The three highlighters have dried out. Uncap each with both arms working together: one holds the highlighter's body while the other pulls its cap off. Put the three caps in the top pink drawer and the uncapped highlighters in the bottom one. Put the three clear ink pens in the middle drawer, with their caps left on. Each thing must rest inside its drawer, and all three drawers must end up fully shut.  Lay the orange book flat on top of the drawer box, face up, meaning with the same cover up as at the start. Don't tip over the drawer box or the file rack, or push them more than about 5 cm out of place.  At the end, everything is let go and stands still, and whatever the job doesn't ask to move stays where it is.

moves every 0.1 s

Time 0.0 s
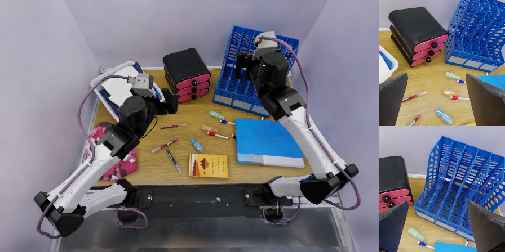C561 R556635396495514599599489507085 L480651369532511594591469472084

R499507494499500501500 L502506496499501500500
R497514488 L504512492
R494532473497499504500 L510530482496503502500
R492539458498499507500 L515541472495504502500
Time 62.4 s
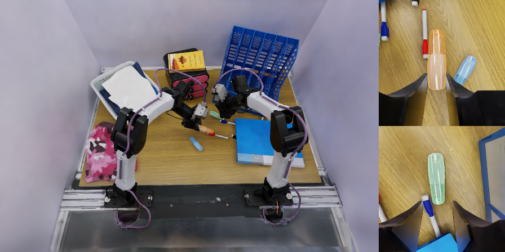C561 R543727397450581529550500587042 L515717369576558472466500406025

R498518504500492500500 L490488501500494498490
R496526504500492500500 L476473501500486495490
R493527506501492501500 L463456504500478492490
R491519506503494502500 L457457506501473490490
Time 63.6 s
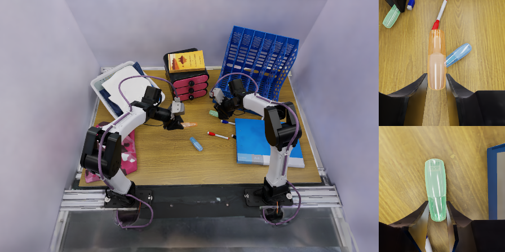C561 R541737400447581526544500590024 L495708368588548502502499400025

R501489495500499499477 L501494504
R501471483 L501494504
R501453472499500499490 L501495504
R501438450499501500490 L500495504
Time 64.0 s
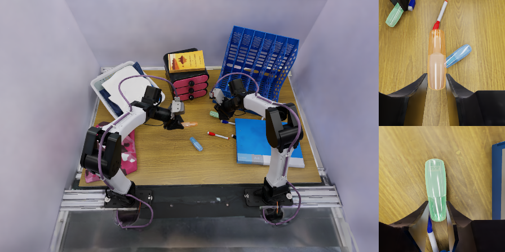C561 R541733396448582524543501590024 L495708369588548502503499400025

R500429436500503501490 L500496503
R501442420499505501490 L500496503
R501459413497506500490 L500496503
R503488411495507500490 L500497502
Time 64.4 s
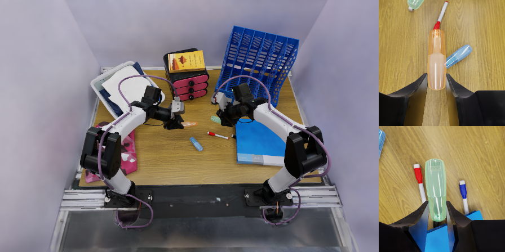C561 R540715374447580527543498590024 L495708369588547503503499400025

R504507415495508500490 L500497502
R504517429495509500490 L500498501
R502517446498509501490
R499508470501508502490
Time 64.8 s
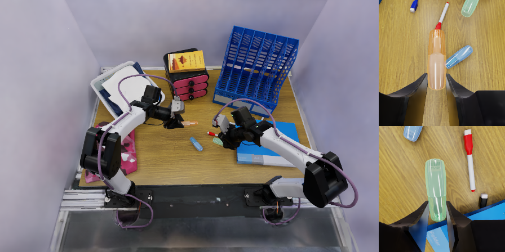C561 R541721351449583523545502589023 L495707369588547503504500400025

R499504483502508502490
R499498495503507502490
R498496501502505502490
R499495503502504502490
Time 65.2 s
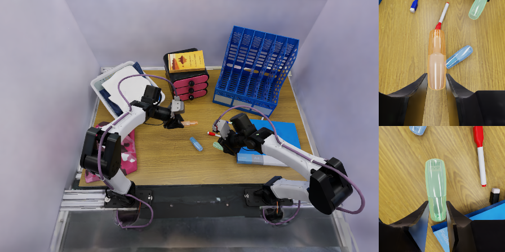C561 R541723346450583526548501588023 L495707369588547503504500400025

R499495503502503502490
R499495503502503502490
R499495503502503502490
R499495502501502502490
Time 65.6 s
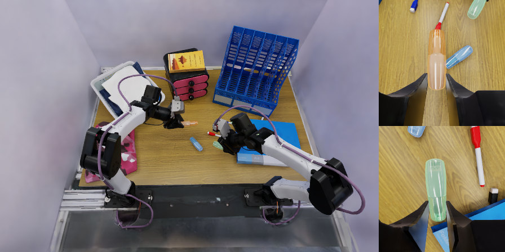C561 R541722347450582527549501587023 L495707369588547503504500400025

R500497501
hold
hold
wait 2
R499506499 L493501497
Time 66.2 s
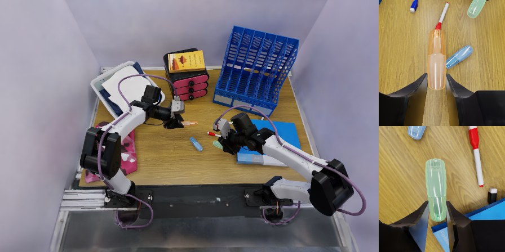C561 R541722347450582528550501587023 L495707369588547503504500400025

R499512500501500501490 L487501493
R499522500 L470501484
R499528502501501502490 L458504472
R497530504502500503490 L454510464497502501490
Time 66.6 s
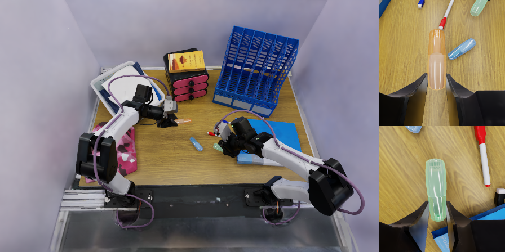C561 R542727346450582528550501586023 L489704370588546508506505400025

R496530506502500504490 L457515460494503501490
R495523507502500504490 L471516464493504501490
R494515508503500504490 L481516468492505500490
R493506508503499504490 L491515474493505500490
